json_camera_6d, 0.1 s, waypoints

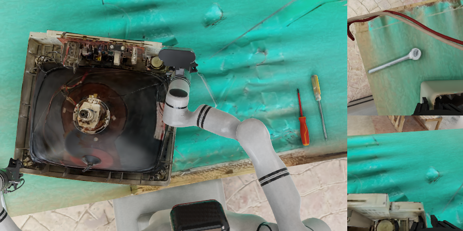R 34 -175 1363, 8 -46 88, 99 9 -5, 19. L -469 169 1305, -4 -2 100, 10 -99 -2, 20. Camera 1449, 8 -8 -99
{"right": {"position": [0.034, -0.175, 1.363], "rotation": [0.057, -0.882, -0.467, 0.995, 0.089, -0.048], "gripper": 0.019}, "left": {"position": [-0.469, 0.169, 1.305], "rotation": [-0.994, -0.101, -0.041, 0.102, -0.995, -0.017], "gripper": 0.020}}

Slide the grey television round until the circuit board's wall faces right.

{"right": {"position": [0.067, -0.175, 1.363], "rotation": [0.067, -0.879, -0.472, 0.982, 0.142, -0.125], "gripper": 0.017}, "left": {"position": [-0.463, 0.138, 1.305], "rotation": [-0.991, -0.126, -0.039, 0.129, -0.988, -0.083], "gripper": 0.017}}
